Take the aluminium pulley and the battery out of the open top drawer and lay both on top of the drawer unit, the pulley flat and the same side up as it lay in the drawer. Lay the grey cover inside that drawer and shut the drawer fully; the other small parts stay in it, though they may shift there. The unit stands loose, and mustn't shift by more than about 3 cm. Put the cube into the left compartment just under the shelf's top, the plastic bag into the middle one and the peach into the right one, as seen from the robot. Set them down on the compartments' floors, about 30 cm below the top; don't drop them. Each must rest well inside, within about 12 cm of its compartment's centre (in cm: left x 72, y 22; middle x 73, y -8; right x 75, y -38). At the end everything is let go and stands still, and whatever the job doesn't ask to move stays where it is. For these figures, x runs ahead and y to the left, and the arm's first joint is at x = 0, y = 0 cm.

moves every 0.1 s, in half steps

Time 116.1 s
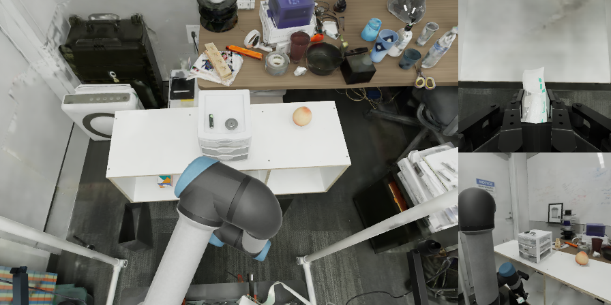C563 R494808353498593536600499508027

R497512547518506501490
R497512547518506501490
R498512549518506501490
R496512550518508501490
R496512550518508501490
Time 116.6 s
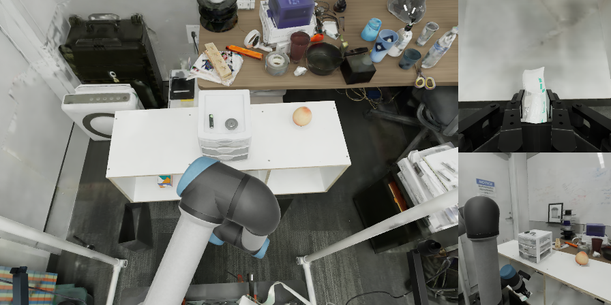C563 R494810360499590545600499504027

R496512548518508501490
R496512548518508501490
R496512548518506501490
R497510547518506501490
R497510547518506501490
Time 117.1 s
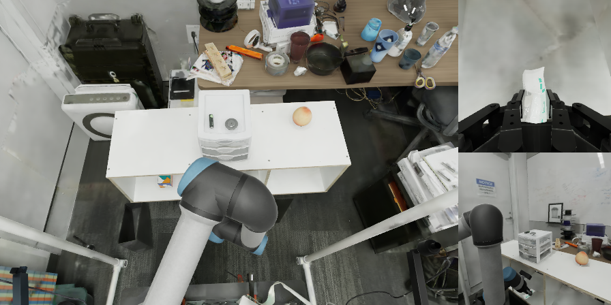C563 R494812367501585552600499500027

R497510547518508501490
R497512547518508501490
R496512548518508501490
R496512548518508501490
R496512548518506501490
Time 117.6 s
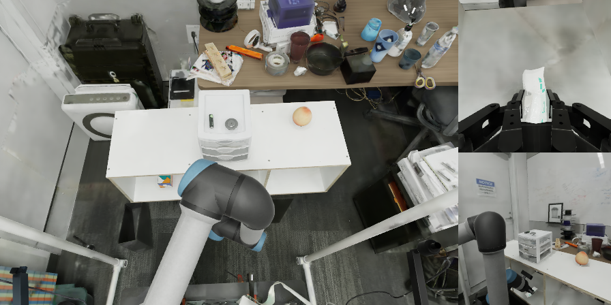C563 R493814375503580560600499496027

R497512547518506501490
R498516545515506500490
R497518543513506501490
R499520536509504500490
R498522529507504501490
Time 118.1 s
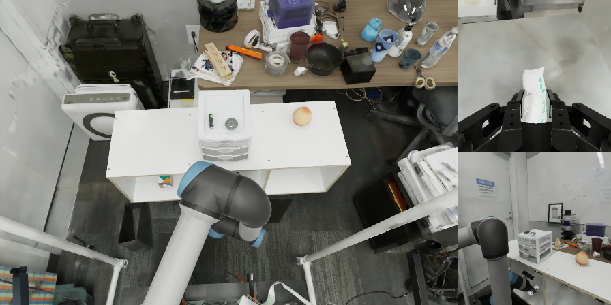C563 R493816381505575566600500493027

R499520522
R500516515
R500512511
R501506506
R501504502500500500519
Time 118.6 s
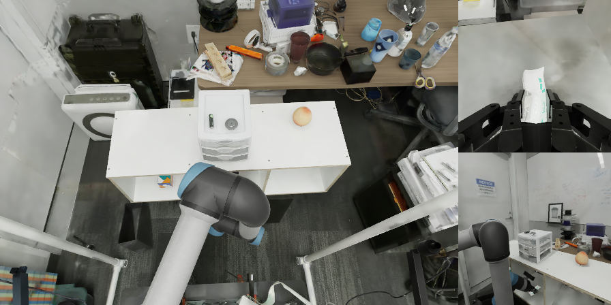C563 R493818384505574567600500492027

R500504500500500500519
R499504498500500500519
R499504498500500500519
R499498487496500500518
R498492477493500499500
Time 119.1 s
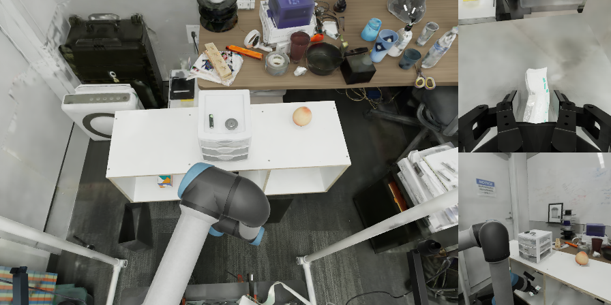C563 R493819383505575566600500492046

R496486467489500500500
R498480461489500500500
R497476460487500501500
R499474459487500501500
R501474458487500501500
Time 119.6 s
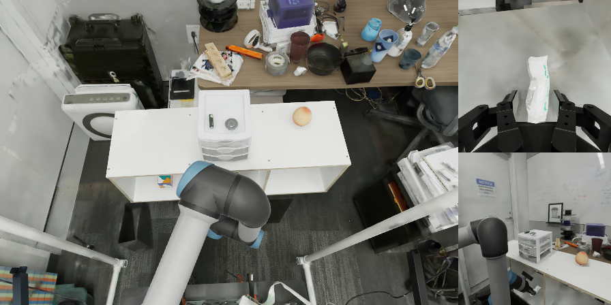C563 R492817377505579562600500492046

R501472458487500499500
R501474458487500499500
R500474456487498499500
R500474456487498499500
R499476454487498501500
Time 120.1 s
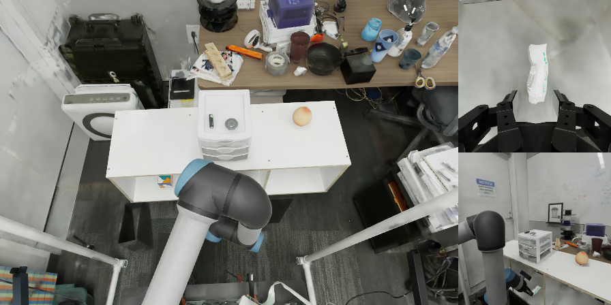C563 R491814370504583556600500493046

R499476454487498501506
R497478455487496501506
R497478455487496499508
R497478455487496499508
R497478455487496499508
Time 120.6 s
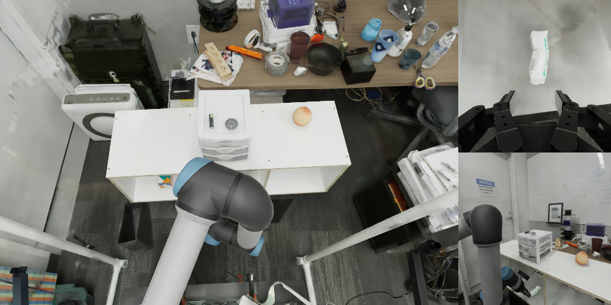C563 R490812363503587549600500495053

R499478454487496499505
R499478454487496499506
R499478454487496499506
R497478455487496499507
R497480455487496501505
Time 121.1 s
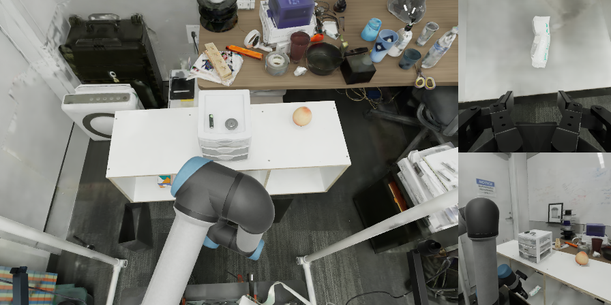C563 R490810356502590543600500497059

R500482465491498500500
R499482468491498500505
R500482471491498500500
R501484473491498500500
R499480470491498500508
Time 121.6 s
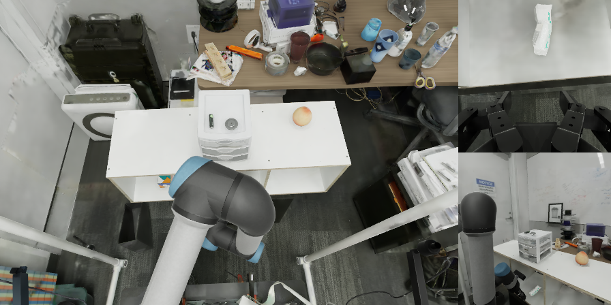C563 R489809351501593538600500498064

R500476467491498500507
R500470465491498500513
R500466465491498500513
R500462465489498500518
R500460465489498500515
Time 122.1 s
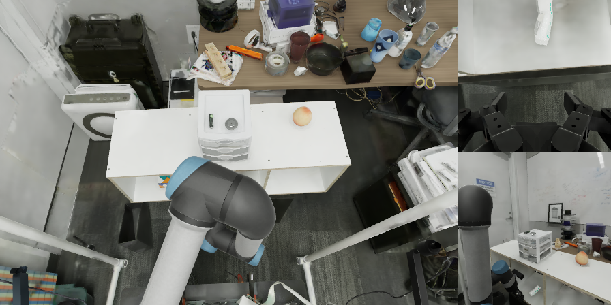C563 R489805345500594533600500499076

R499466474493498499511
R501474484496500500508
R502482490
R503488497
R502492499
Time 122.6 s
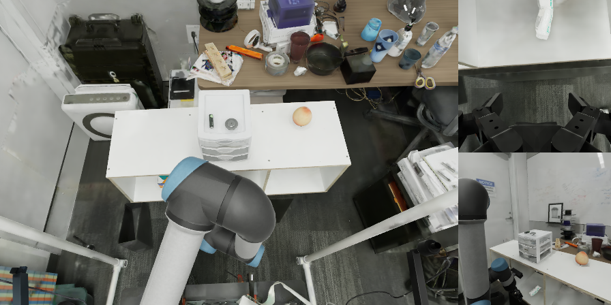C563 R488802343500595530600500500085

R503492501
R503494501
R503496501
hold
hold
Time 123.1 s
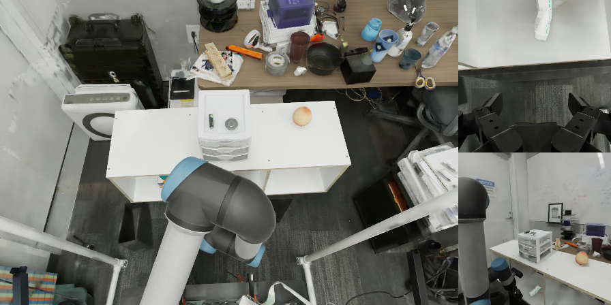C563 R489801343500595530600500499085

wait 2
R511488504
R540452510505500502500
R584398515510502502500
R628340512515502504500
R669290500521504503500
R641324495517502503500
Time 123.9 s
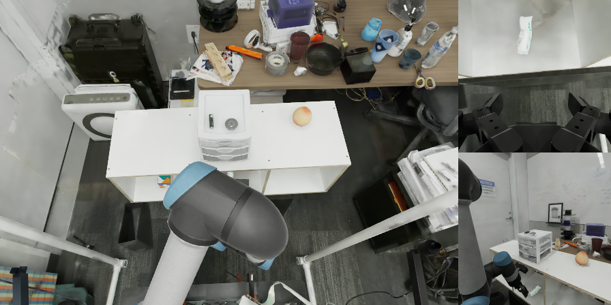C563 R502785345499593536600501498085

R652302477521502502500
R651294460522504499500
R617336462519502498500
R616334450518504496500
R599352446517502494500
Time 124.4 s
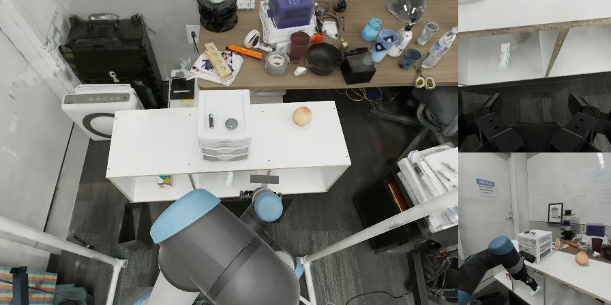C563 R523757340500589545600501496085

R579378451515502495500
R553412463512502497500
R531446477506500499500
R516472486
R506488493
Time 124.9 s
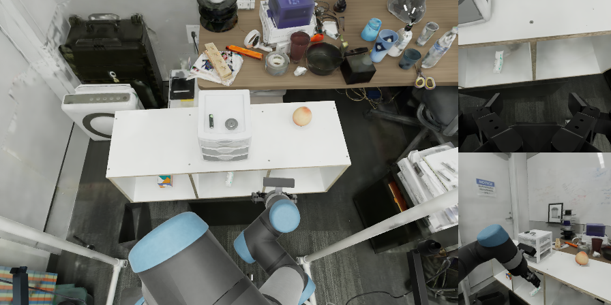C563 R531744335502587550600500496085

R503496497
hold
hold
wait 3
R507498510501502497500
R525492535504504498500
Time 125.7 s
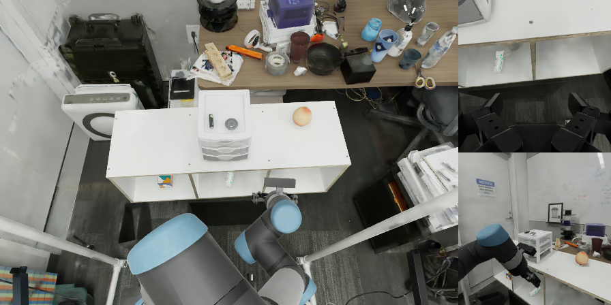C563 R532744335502587550600500496085

R551484574505506498500
R580474618509508496500
R603464664512510497500
R618456701515514495500
R624448729518514496500
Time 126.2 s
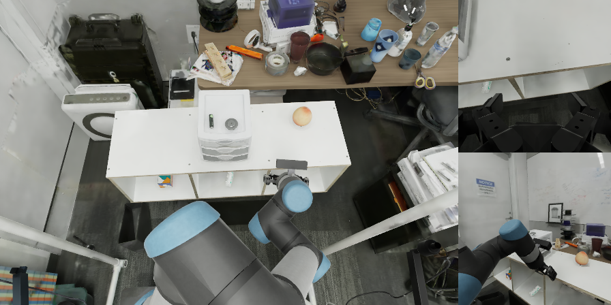C563 R544739353506584554600499491085

R594460683514512498500
R588458693516512497500
R578456695517512499500
R572454702519512498500
R561454698518512501500
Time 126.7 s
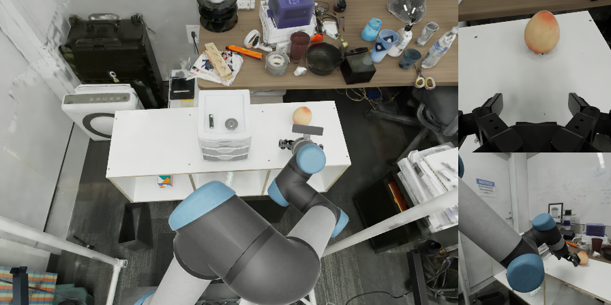C563 R558732383511579561599498485085

R548460674516510501500
R533472635513508501500
R518484588509506500500
R511494552504504500500
R503500527
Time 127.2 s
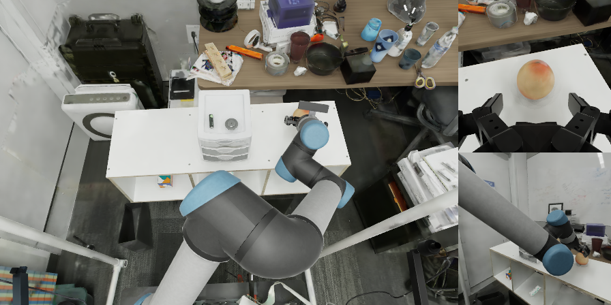C563 R563727401513574565598499481085

R502502514
R499504507
R500506504
R499506503
R498504501
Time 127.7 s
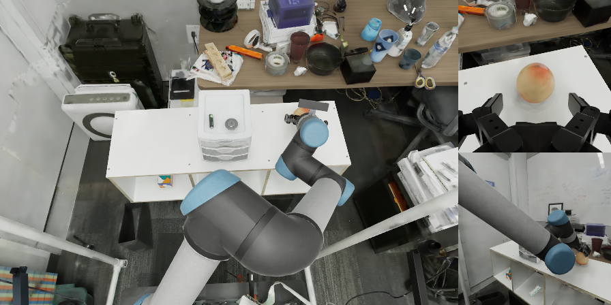C563 R563728403513574565598499480085

hold
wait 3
R502508505
R504518514
R505526522
R507530525
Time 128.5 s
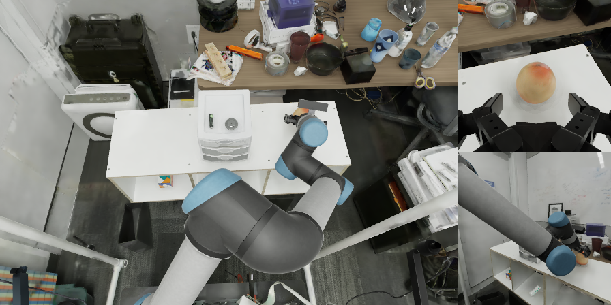C563 R563730404513575565598500480085

R509532529
R510534531
R508534532
R508534532
R508534532
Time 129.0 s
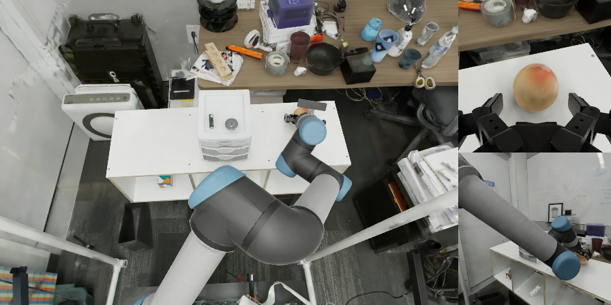C563 R564735408513575565598500480085

R508534532
R507526525
R505524526
R504522524
R505520522
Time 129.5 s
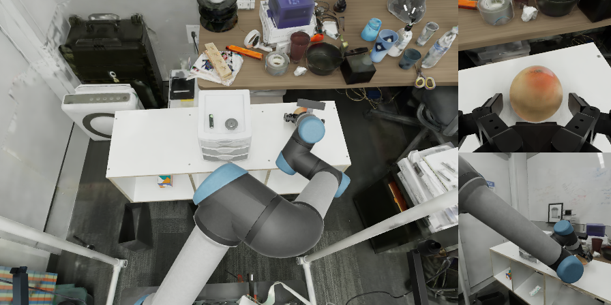C563 R565739412513575565598500480085

R505520520
R505518520
R506516517
R504512514
R502508510
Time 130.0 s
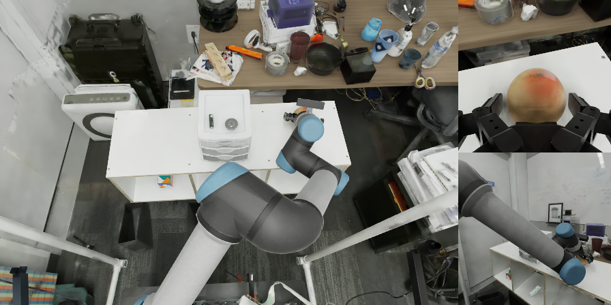C563 R566742415513575565598500480085

R501504506
R502502505500500500460
R502500504500500500460
R501498502500500500460
hold
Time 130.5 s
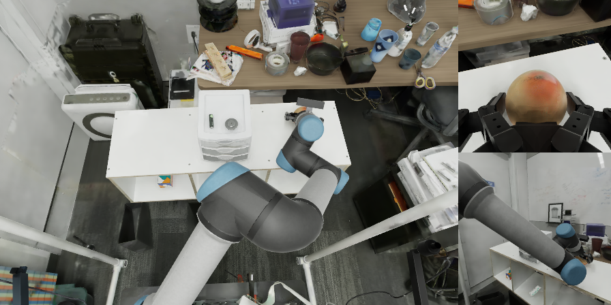C563 R566743416513575565598500480072

R500498500500500500460
R499500498500500500460
R499490498504500500460
R499482498508500499460
R499472498513500499490
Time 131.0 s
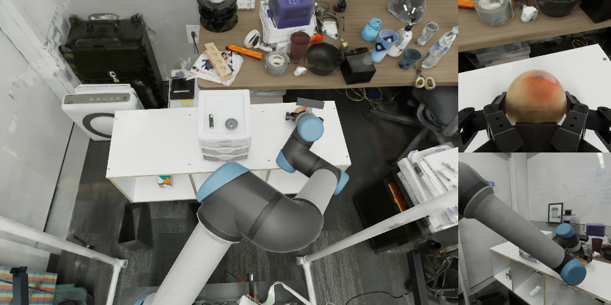C563 R566742416513574566598500481068

R502462499514500498490
R502454499516500497490
R502450499518500496490
R502458499514500496490
R504466498510500498490
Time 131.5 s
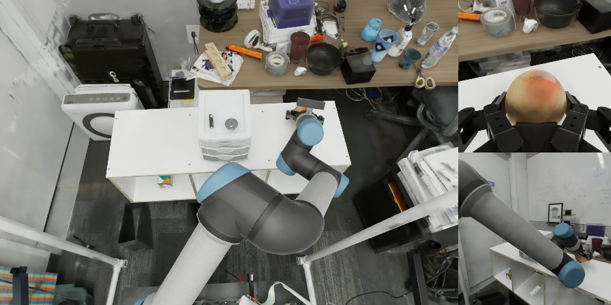C563 R565738416514569571598500481068

R504476498505500498490
R504482498
R504484498
R504486498
R504488498
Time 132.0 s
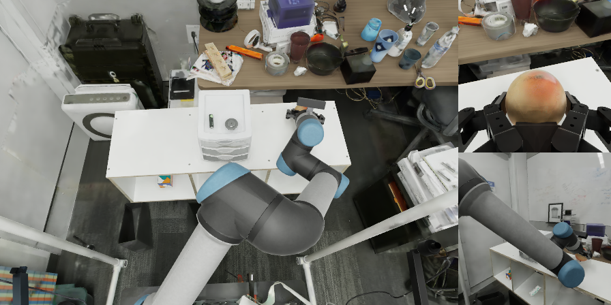C563 R566736416514568572598500481068

R502492499
R502496499
hold
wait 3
R508502488
R529504452
